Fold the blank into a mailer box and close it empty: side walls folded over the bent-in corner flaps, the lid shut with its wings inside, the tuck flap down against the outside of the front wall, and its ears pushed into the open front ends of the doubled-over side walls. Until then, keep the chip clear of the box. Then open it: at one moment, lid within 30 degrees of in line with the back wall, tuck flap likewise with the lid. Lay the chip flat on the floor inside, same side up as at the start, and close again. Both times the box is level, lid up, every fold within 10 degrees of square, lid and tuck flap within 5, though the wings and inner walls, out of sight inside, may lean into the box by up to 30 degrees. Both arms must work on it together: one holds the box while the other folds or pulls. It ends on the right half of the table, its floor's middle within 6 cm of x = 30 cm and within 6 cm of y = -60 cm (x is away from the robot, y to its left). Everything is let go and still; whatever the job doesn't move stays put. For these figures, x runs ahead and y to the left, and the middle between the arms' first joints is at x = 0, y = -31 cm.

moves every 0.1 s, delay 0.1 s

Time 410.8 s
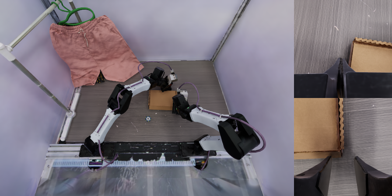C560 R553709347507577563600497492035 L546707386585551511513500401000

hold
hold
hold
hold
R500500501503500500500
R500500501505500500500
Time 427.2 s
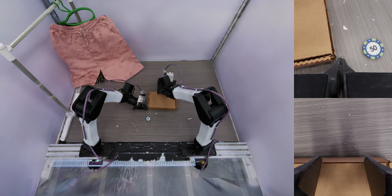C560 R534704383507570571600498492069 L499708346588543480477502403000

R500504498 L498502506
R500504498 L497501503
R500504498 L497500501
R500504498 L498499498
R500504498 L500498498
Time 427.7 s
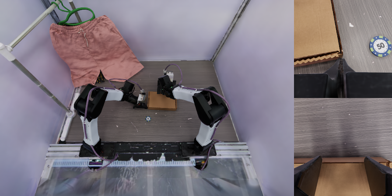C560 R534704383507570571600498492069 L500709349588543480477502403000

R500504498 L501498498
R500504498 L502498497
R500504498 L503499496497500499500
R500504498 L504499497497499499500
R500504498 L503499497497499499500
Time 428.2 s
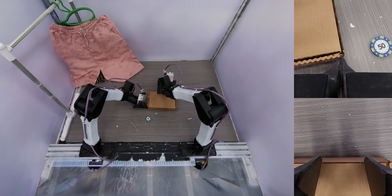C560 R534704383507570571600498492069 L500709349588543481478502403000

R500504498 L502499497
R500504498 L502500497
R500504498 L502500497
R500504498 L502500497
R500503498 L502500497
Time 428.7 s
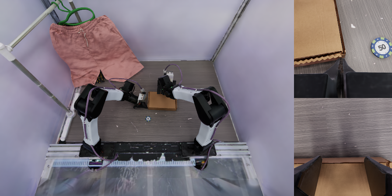C560 R534704382507570571600497492069 L500709349588543481479501402000

R500503499 L501500496
R500503499 L501501495
R500503500 L500501495
R500503500 L500501495
R500503500 L500500495
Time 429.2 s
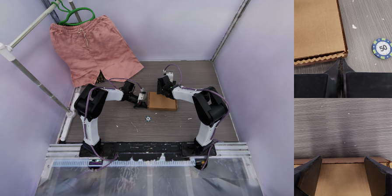C560 R534704382508570571600497492069 L500709350589543482479501402000

R500503500 L500500495
R500503500 L500500496
R500502500 L500500498
R500502501
hold
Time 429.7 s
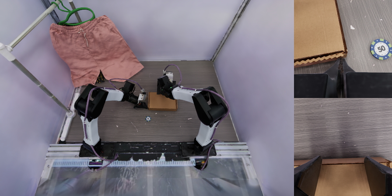C560 R534704382508570571600496492069 L501709349589542481478501402000

R499494499 L498499501
R499486498498500499500 L496498503500499500500
R496485489498500500508 L497496509501493500540
R494483480500499500508 L498495515501487499540
R491482475502498501506 L497495518502483499540
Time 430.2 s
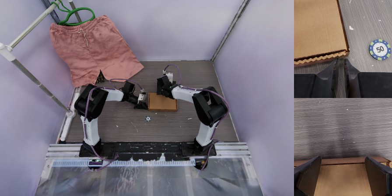C560 R534704379510573568599494492076 L500710347589541481480497402039

R490481474503497502500 L499490523504482499512
R492481481504498503500 L498490525505483501508
R494480496506500504500 L497490528506481501500
R495478506508500505500 L497491528506479502500
R495481512509501505500 L496492526505478502500
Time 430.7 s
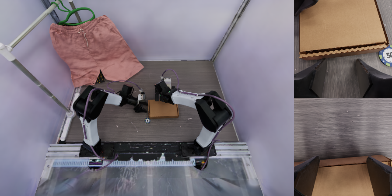C560 R532705368509576565600491496077 L500710349592539493494496400050

R495484512509501505500 L496493525505478502500
R494487512509501505500 L496494520505483502500
R494489512509500505500 L496495517505488502500
R494489511508500505500 L496495516504491503500
R494491510507500504500 L496495515504492503500
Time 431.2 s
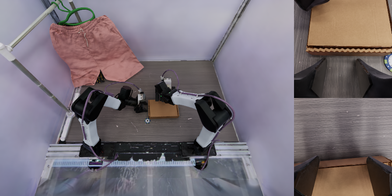C560 R532705369509574566600492496077 L500710350592539503505496400050

R495494509506500504500 L495495515504493503500
R495495509506500504500 L496495515504493503500
R495495508506500504500 L496495514504493503500
R495494507505500504500 L496495514504493503500
R495494507504500503500 L496495513504494502500
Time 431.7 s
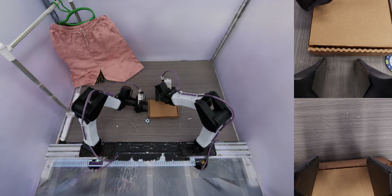C560 R532706369509573567600492495077 L500710351591541505507497400050

R495494506504500503500 L497495510503496501500
R495494506504500503500 L498496507502497500500
R495494506504500503500 L499497504
R496494506504500503500 L500498502
R496494506504500503500
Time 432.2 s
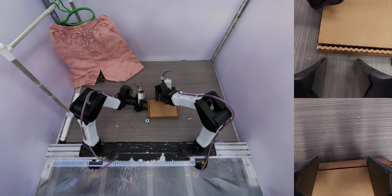C560 R532706369508573568600493495077 L499709353590542510511499401050

R496494506503500503500 L501498500
R496494505503500502500 L501498500
R497494505502500502500 L501498500
R497494505502500502500
R497494505502500502500
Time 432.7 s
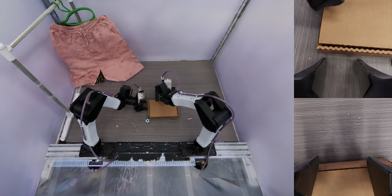C560 R531706369508573568600494496077 L499709353590542510512499401050

R498494505
R499494505
R499494505
R499494505
R500494505
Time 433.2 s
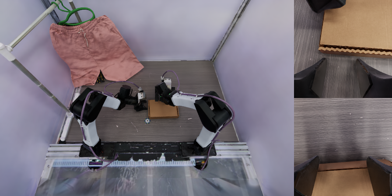C560 R531706369506573568600495496077 L499709354590542510512500401050

R500494505
R500494504
R500495504
R500495504
R500495503
R500495503
R500496502
R500496502
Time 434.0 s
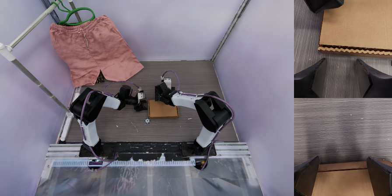C560 R530706370506572569600495496077 L500708353591541510511500401050

R499496502
R500496502
R500497502
R500498502
R500498502
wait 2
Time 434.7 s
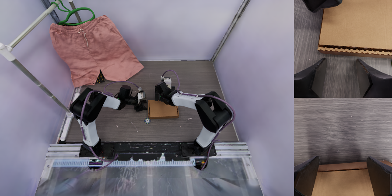C560 R530705370506572569600496496077 L500708353591541510511499401050

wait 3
R501494498499500499500
R501487497498500498500
R500479498498501498500
R501475498498501498500
R502480483497502498500
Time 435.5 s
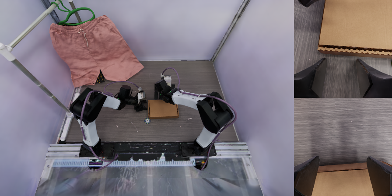C560 R529698373506570571600496495077 L500708353591541510511499401050

R502487466496502498500
R502497451494501498500
R503506443492499498500
R509517448490500496500
R513524447488501495500
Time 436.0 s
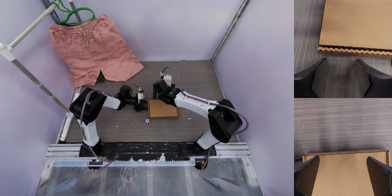C560 R526689362502569572600500497077 L500708353591541510511499401050

R513524446488501494500
R513523450489500494500
R513520447489500495500
R514519447490501495500
R515521452490501494500
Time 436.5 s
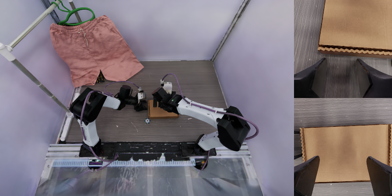C560 R526689347501574568600500498077 L500708353591541510511499401050

R514520449490500494500
R513519448491501495500
R514519456492501494500
R514526460494501494500
R516533467495501493500
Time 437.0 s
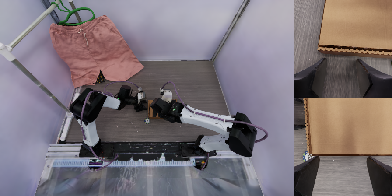C560 R524689333497576565600503501077 L500708353591541510511499401050

R517534472495501492500
R514526480496500493500
R512516491498501495500
R511520494498500495500
R510527495498500495500
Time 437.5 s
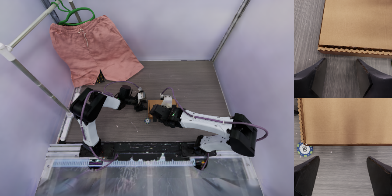C560 R525694328498577563600501502077 L500708353591541510511499401050

R510532495498500495500
R510533495498500495500
R510531495497500494500
R511530495497500494500
R512528494497500494500
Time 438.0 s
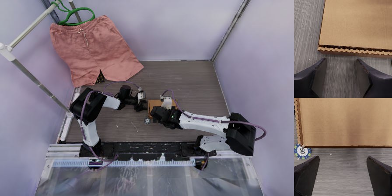C560 R524698329496577564600503502077 L500708353591541510511499401050

R514529493497500493500
R515529493496500492500
R514527493496500492500
R516525493496500492500
R517523491496500492500
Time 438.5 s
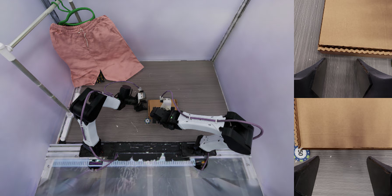C560 R524702329496577564600503502077 L500708353591541510511499401050

R517521491496500491500
R516520491496500491500
R516520492496500492500
R517520492496500492500
R517519492496500492500
R515517493496500493500
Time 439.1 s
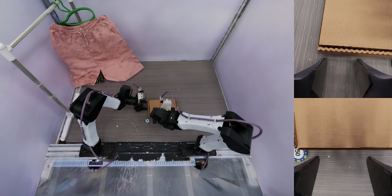C560 R526704328499578563600500502077 L500708353591541510511499401050

R510511495498500495500
R505505497499500497500
R503502498
R503500500
R502500500
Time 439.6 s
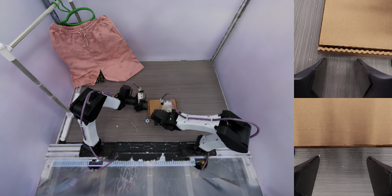C560 R528707327502579561600496502077 L500708353591541510511499401050

R502500499
hold
hold
hold
hold
hold
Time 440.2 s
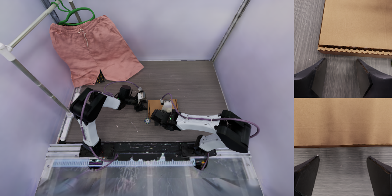C560 R529707326503579561600495502077 L500708353591541510511499401050

hold
R498500505
R497500509500499501500
R496500513
R494500515
R491498519501497503500
R488497522501497504500
R486496526501497505500
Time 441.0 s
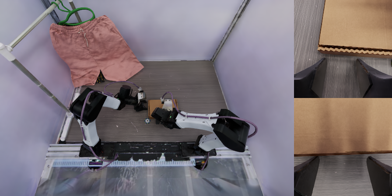C560 R531708330507579561600491501077 L500708353591541510511499401050

R483495527500497506500
R481492529501497507500
R478490530501496508500
R478490530502496508500
R479491530502496507500
